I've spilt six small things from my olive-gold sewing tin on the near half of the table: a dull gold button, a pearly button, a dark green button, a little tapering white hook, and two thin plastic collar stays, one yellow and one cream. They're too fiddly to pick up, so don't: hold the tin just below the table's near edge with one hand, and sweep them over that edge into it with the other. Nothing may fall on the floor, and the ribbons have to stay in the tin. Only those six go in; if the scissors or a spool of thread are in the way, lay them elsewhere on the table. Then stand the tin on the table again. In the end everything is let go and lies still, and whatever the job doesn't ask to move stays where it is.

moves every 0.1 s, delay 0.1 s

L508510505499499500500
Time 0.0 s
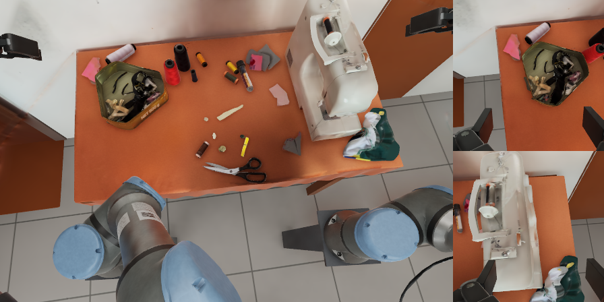C571 R601608352495586550600501508087 L397613341497589546600501504088

L516520510
L531539520496498500460
L539549525495498499460
L548559530493497499460
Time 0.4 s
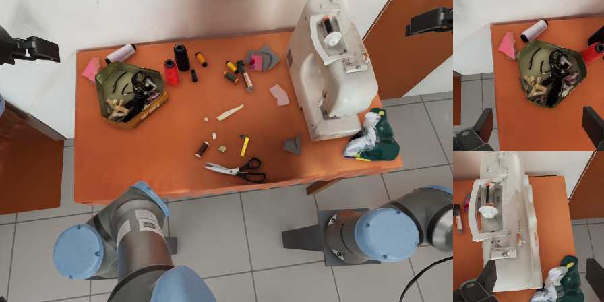C571 R601608352495586550600501508087 L406625347497591542600501506072

L548560530494497499460
L549561531494497499461
L548561531494497499472
L549561530494497499486
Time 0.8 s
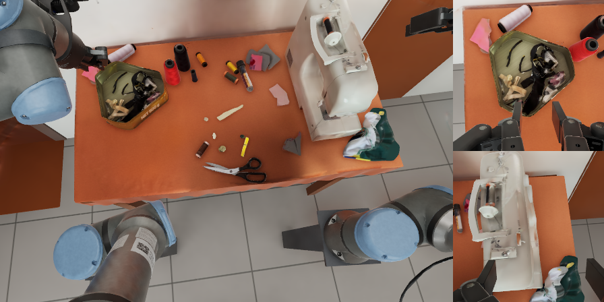C571 R601608352495586550600501508087 L423647358497594535600500510019

L549562530494496499500
L545562529495497499500
L541562529495497500500
L532562526496498500500
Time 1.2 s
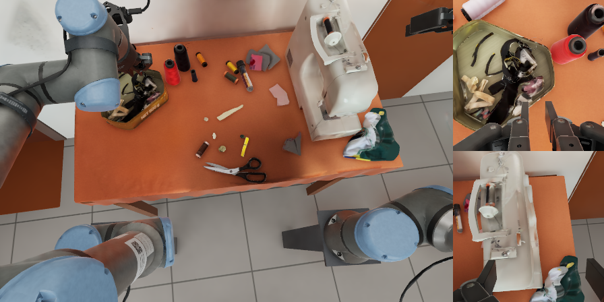C571 R601608352495586550600501508087 L440670369496596528599500514018

L525561524497498500500
L512550518
L505541512
L500521505
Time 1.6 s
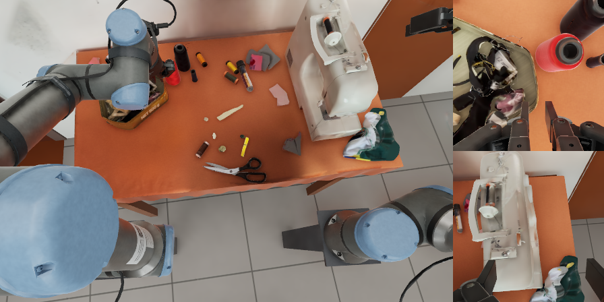C571 R601608352495586550600501508087 L446688377496596526599500515018

L500510502
hold
hold
L502509502
L504518504
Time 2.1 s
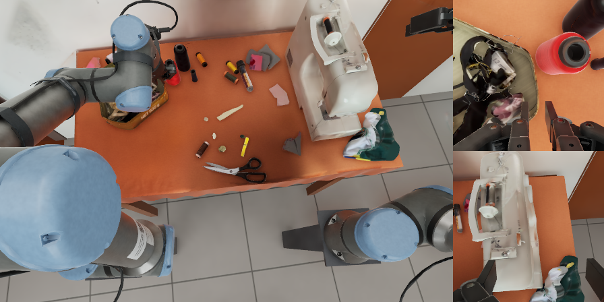C571 R601608352495586550600501508087 L446691377496596526599500515018

L503531507
L501538509
L499534508
L499525506
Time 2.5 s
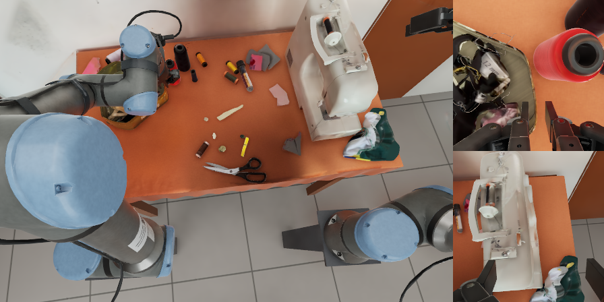C571 R601608352495586550600501508087 L447704380496597526599500515018

L498511503500500500482
L498505501499500500482
L499499500500500500483
hold
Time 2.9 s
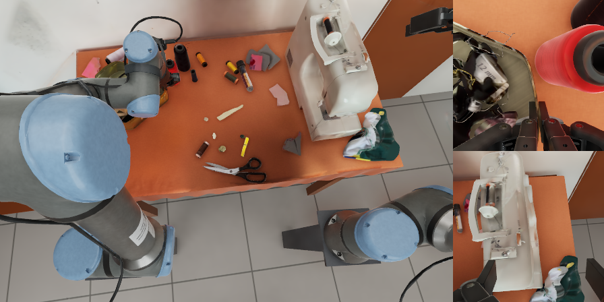C571 R601608352495586550600501508087 L447706381496597525599500515004

hold
hold
hold
hold
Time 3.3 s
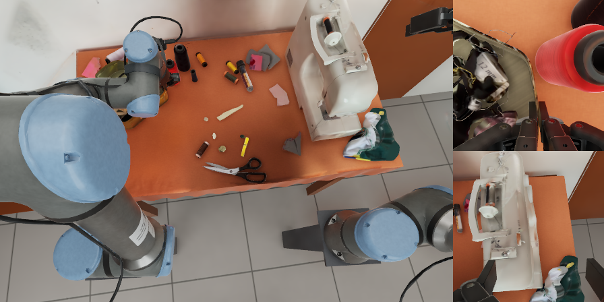C571 R601608352495586550600501508087 L447706381496597526599500515004

hold
hold
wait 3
L499487497
L497474494499500501497
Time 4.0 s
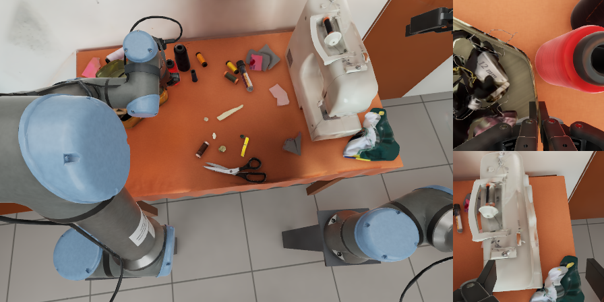C571 R601608352495586550600501508087 L447705381496596526599500515004

L503464476499503502497
L508464462500507503497
L521477440500512502497
L527491432500515501497
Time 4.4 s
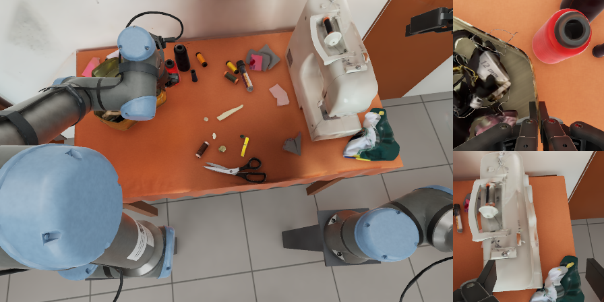C571 R601608352495586550600501508087 L449693368495596526600503508004

L536500427500519501497
L538500430500521500497
L543499434500524500497
L545500435500525500497
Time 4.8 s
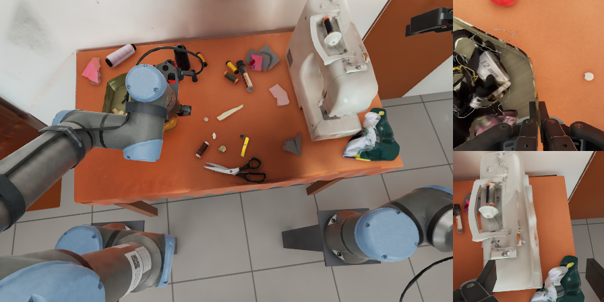C571 R601608352495586550600501508087 L463693342502597526598503482004

R489502495498505500500 L549500438500527501497
R478503490497509500500 L550500439500528500497
R455506481494518500500 L552501441499529500497
R443507476493523500500 L553501442500530500497
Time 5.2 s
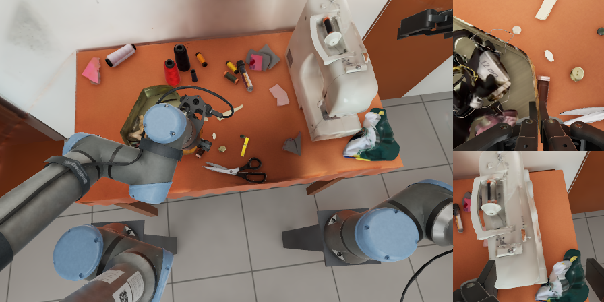C571 R594610349500588547600501497087 L482693320511596524586503449004

R431510472492528501500 L552501441500530501497
R431511471492529502500 L550500440500530500497
R431518471491530503468 L546500437500529500497
R432523471491530504468 L544500435500528500497
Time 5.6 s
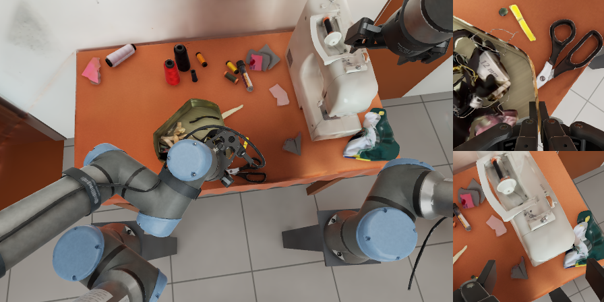C571 R569614338514593534592501461086 L500693298519597518561503421004

R435532471491530505470 L539500431500526500497
R437536472492529505486 L536499430500525500497
R442543473493529506500 L529499426500524500497
R444549475494529506500 L525499424500522500497
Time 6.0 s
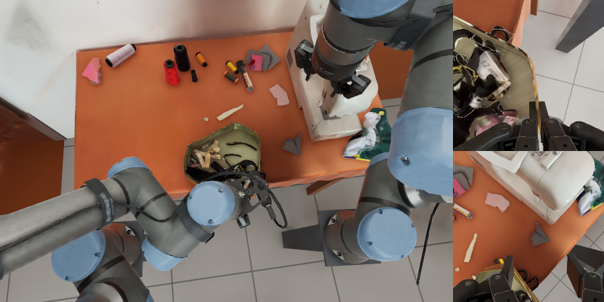C571 R545627328517597518571500430056 L514693272523597511532503405004

R450556476495528506500 L519500422500521500497
R453560478495527506500 L518500422500520500497
R459564479496525507500 L515512431500518500497
R462566480497525507500 L514524440500515500497
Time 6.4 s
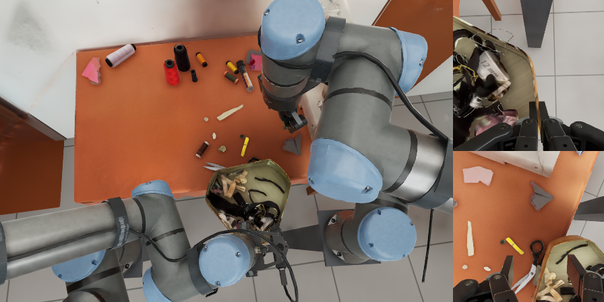C571 R528648320513599507543500410056 L520694243526597505507503400004

R464568481497524507500 L508542467500509500497
R464569482498525506500 L503550486500504500497
R465567482498524507500 L499555503
R466566482499523506500 L499553505
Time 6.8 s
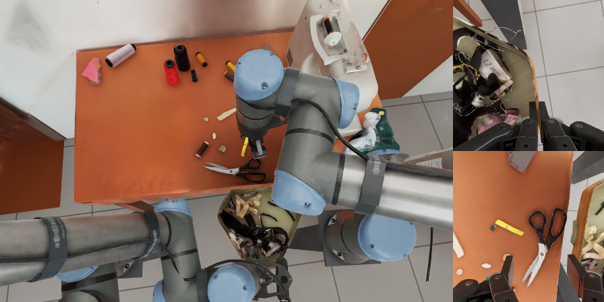C571 R515673313505600501513500401056 L522710235527596503499503400004

R474551486499517505500 L499546506
R480538490500513503500 L499539505
R491517495500506502500 L500522502
R496508498500503501500 L500510501
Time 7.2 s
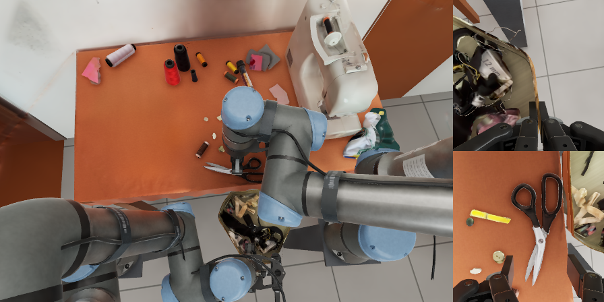C571 R507688309500600500494500400056 L522725237526596503499503400004

hold
hold
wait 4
R503511498500500500494
R505522497500500500494
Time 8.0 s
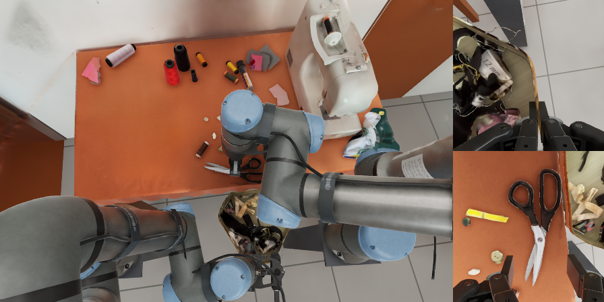C571 R507689309500600500494500400056 L522725237526596503499503400004

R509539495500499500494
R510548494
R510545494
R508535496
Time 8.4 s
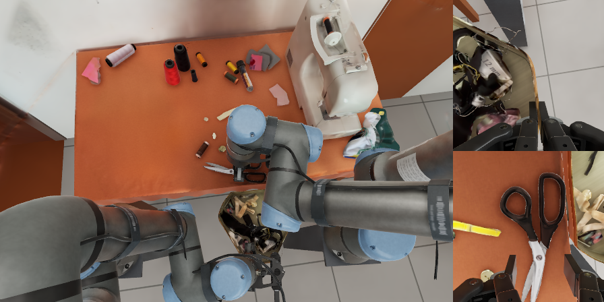C571 R510705307500600500495500400050 L522725237526596503499503400004

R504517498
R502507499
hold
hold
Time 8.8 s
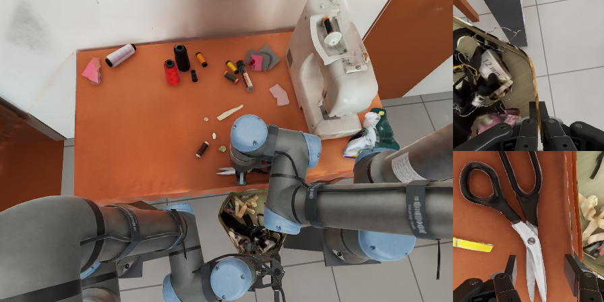C571 R511709306500600500495500400050 L522725237526596503499503400004

hold
R509500503500492500500
R519501506500484500500
R530504509500476500500
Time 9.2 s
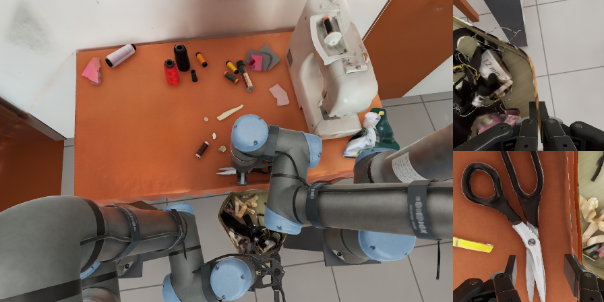C571 R514709307500600500504500400050 L522725237526596503499503400004

R532508510500474500500
R522514507500482500500
R510519504500492500500
R502514500500499500460
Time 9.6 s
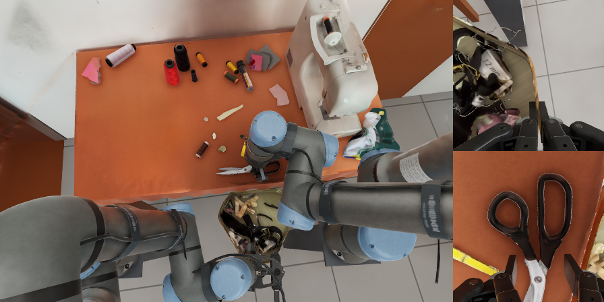C571 R522713310500600500527500404050 L522725237526596503499503400004

R502506500500500500460
R501500500500500500460
R500500500500500500463
R500500500500500500463
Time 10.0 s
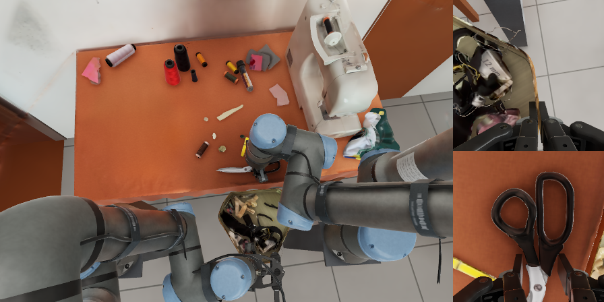C571 R523715310500600500527500404037 L522725237526596503499503400004

R500500500500500500463
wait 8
R500489500
R499478501
R483467506500501500490
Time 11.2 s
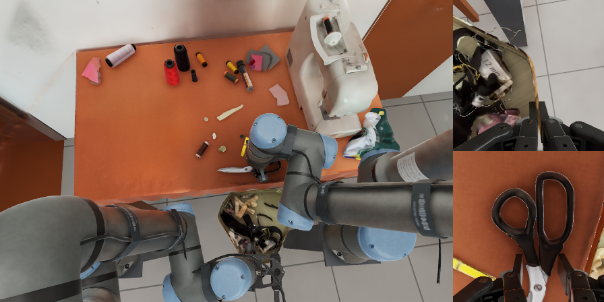C571 R523712310500600500527500404037 L522725237526596503499503400004

R468465511500503500490
R446477518500505500490
R436491522500507500490
R428501524500507500490
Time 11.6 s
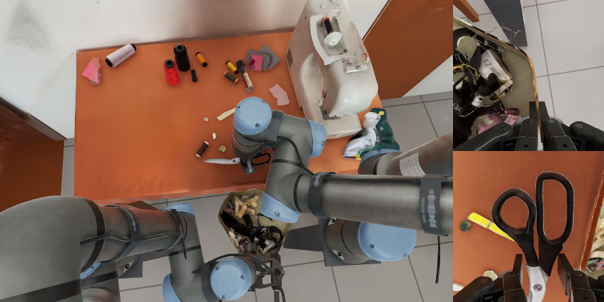C571 R506703315500600500522500402037 L522725237526596503499503400004

R428500525500507500490
R429500524500507500490
R429500525500507500490
R430500524500507500490
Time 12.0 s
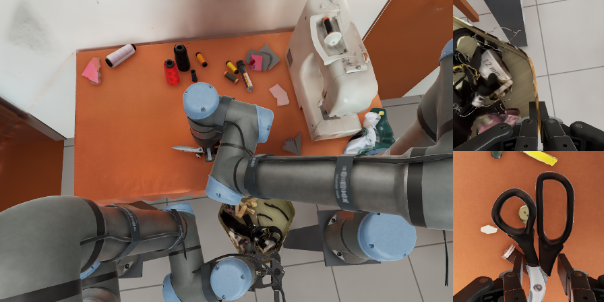C571 R480703324500600500513500401037 L522725237526596503499503400004

R429501525500507500490
R431503524500507500490
R432505523500507500490
R450518517500505499490
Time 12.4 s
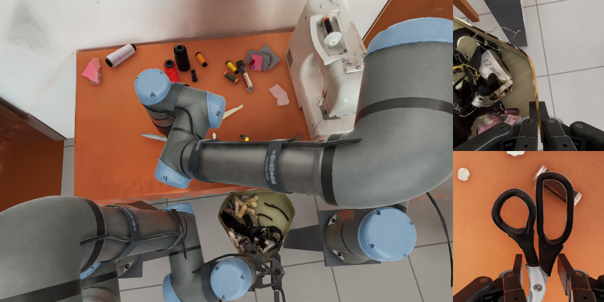C571 R454703333500600500505500400037 L522725237526596503499503400004

R466530512500504499490
R487533505
R494527503
R500514501
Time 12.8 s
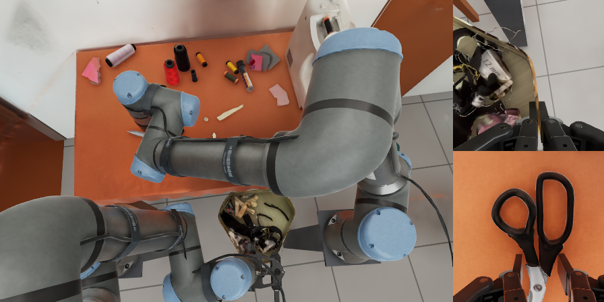C571 R446713336500600500501500400037 L522725237526596503499503400004

R500507500
hold
hold
R500501500500500500514
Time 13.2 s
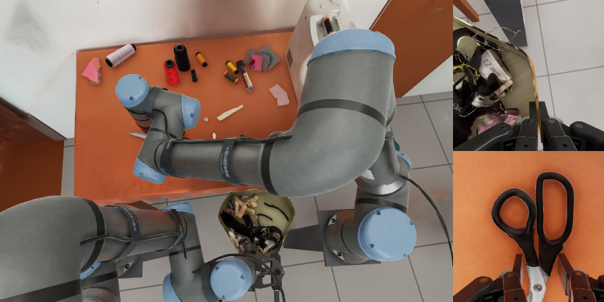C571 R446715336500600500501500400037 L522725237526596503499503400004

R500501500500500500514
R500500500500500500514
R500500500500500500509
hold
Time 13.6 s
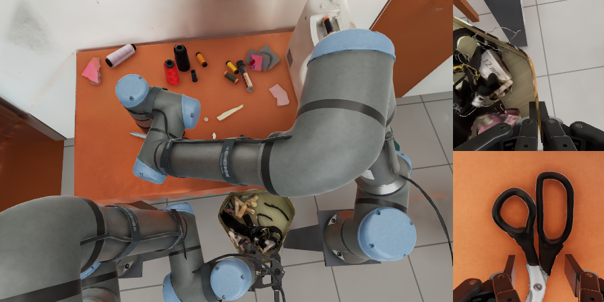C571 R446715336500600500501500400051 L522725237526596503499503400004

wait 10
R501488500 L499500502
R501476500 L499500503501500500497
R515469500500514503500 L499500504
R529470500501527505500 L499499504502500500497
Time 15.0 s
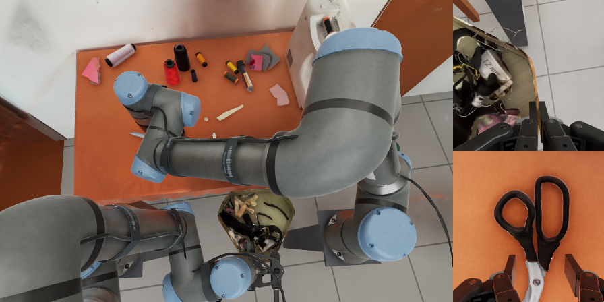C571 R447709335500600500498500400051 L522725238526596503499504400004

R546482500502542507464 L499499504
R551490501503546507464 L499499504
R555497501504550507465 L499500503501500500497
R555497501504550507482 L499500503
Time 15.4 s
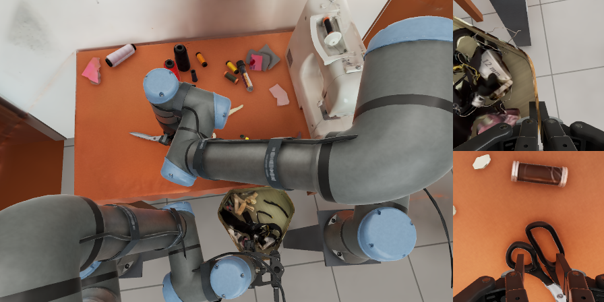C571 R465705336493600506445501417018 L522725239526596504499505400004

R555498501505550506500 L499500504
R555497501506549505500 L499500504501500500497
R554498500507549503500 L498500504
R554499500507549502500 L499500503
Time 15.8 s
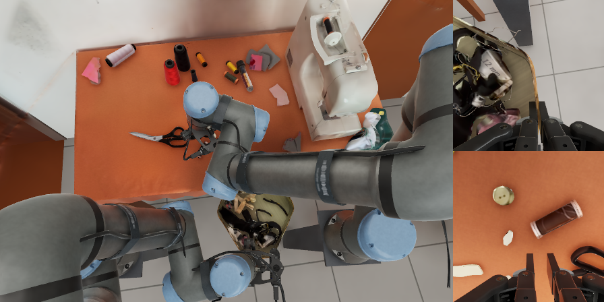C571 R485704336494598518406501466015 L522725240526596506499506400004

R541511500506537501500 L499500503501500500497
R528521500504525501500 L499499503
R511526500502510501500 L499499503
R505524500501504500500 L499499503
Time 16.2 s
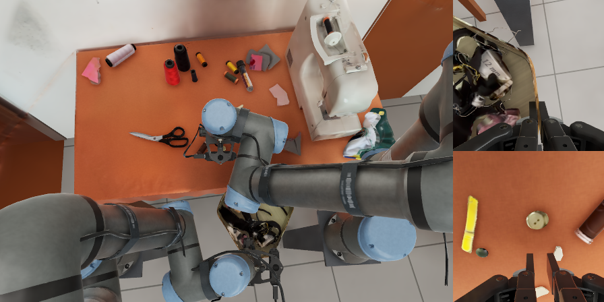C571 R497710336501597524400500503015 L521725241526596506499506400004

R500514500 L500500503
R500506499 L500500503
L500500503
L500499503
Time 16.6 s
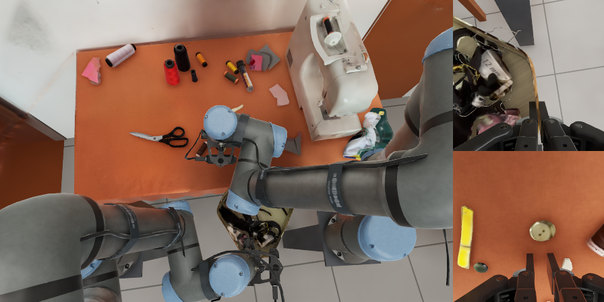C571 R497714336501597525400500503015 L521725241526596506499506400004

L500499503
L500499503
L500499503
L500499503
L500499503
R500500500 L500499503
L500499503
R500501500 L500499503
R500501501 L500499503
R500502500 L500499503
R500502500 L500499503
R500502500 L500500503
L500499503
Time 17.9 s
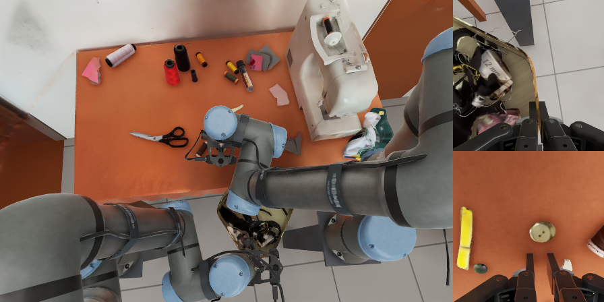C571 R497714336501597525400500503015 L521725241526596506499506400004

R500502500 L500499503
R500502500 L500499503
R500502500 L500500503
R500502500 L500500503
L500499503
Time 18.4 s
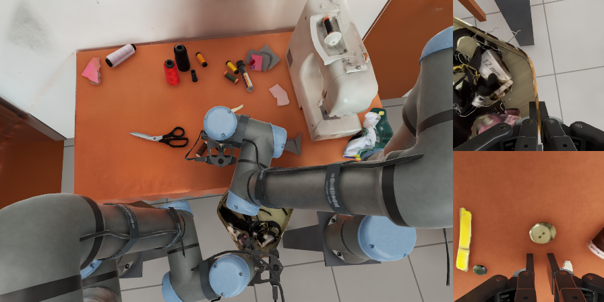C571 R497715336501597525400500503015 L521725241526596506499506400004

L500499503
R500501500 L500499503
R500502500 L500500503
R500502500 L500500503
R500500500 L500499503
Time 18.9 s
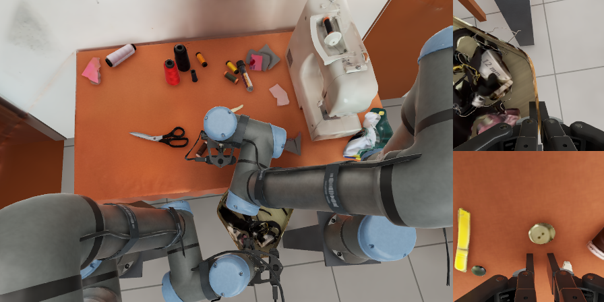C571 R497715336501597525400500503016 L521725241526596506499506400004

L500499503
L500499503
R499499500 L500499503
L500499503
R499499498 L500499503
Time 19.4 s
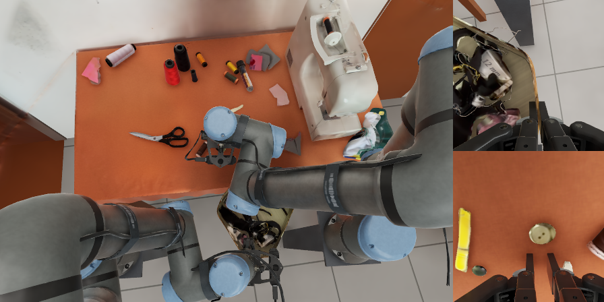C571 R497715336501597525400501503016 L521725241526596506499506400004

R500499496 L500500503
R500499497 L500500503
R500499499 L500499503
L500499503
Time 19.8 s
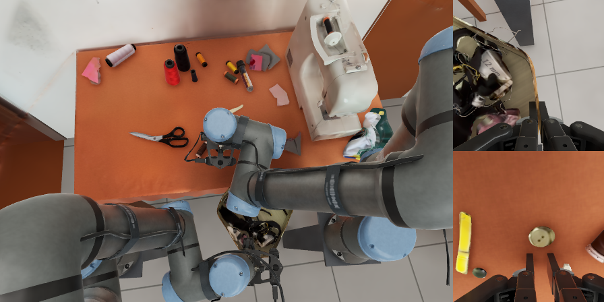C571 R497715335501597525400501503016 L521725241526596506499506400004

L500499503
L500499503
L500499503
L500499503
L500500503
R500499498 L500500502
R500499496499500501500 L500499501
R499499488499495501500
R498500482498489500500
R498500475498476499500
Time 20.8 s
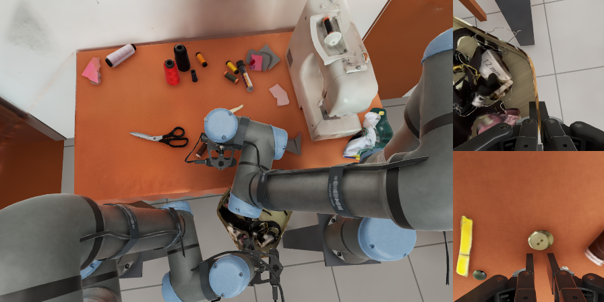C571 R497714332499597524400500497016 L521725241526596506499507400004

R498500472498467499500
R503501468498463500500
R506501467498464500500
R514501466498469499500
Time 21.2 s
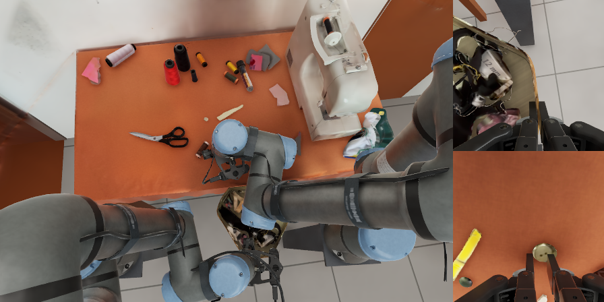C571 R497715321491598519410500457016 L521725241526596506499507400004

R518500465498473498500
R524500464498484498500
R527500463497490498500
R530501463498501498500
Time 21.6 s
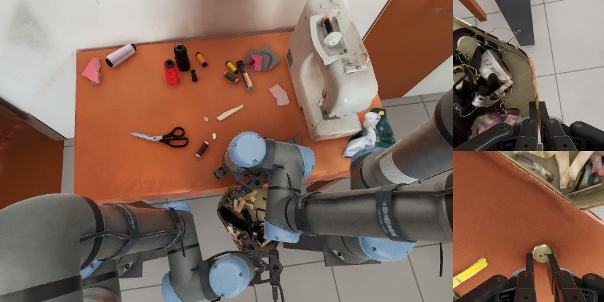C571 R505714308489598513424500435016 L521725241526596506499507400004

R531501464498507498500
R530501464498508499500
R530500463498503499500
R519489482499495500500
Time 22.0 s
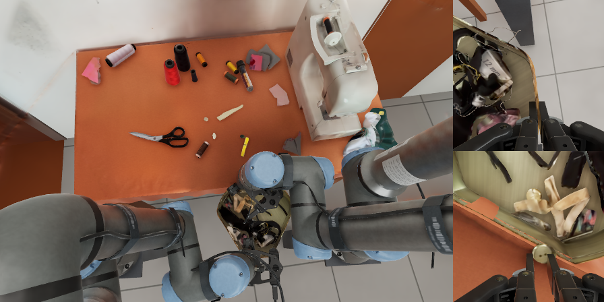C571 R516715295491599511420500441016 L521725241526596506499507400004

R508477501501490500500
R492481538502479502500
R484493559503471503500
R480504576503466504500
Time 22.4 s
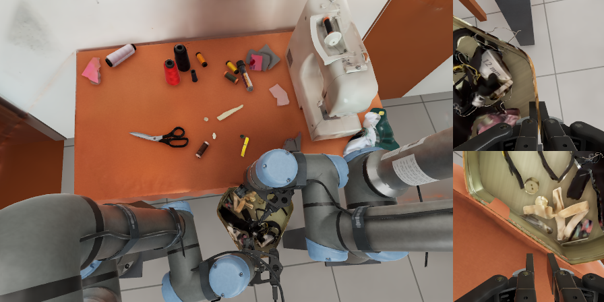C571 R515709304487599511435499424016 L521725241526596506499507400004

R479504574503465504500
R483503563502470504500
R486503553502475503500
R493502529501487502500
